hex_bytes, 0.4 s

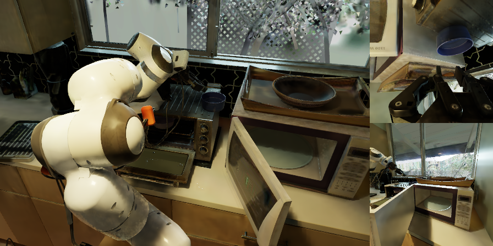R 69 469 964, 68 64 35, -36 -12 92, 33. Camera 862, 0 56 83, 100 0 0

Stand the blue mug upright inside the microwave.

7B27A0A3172977B7149F6
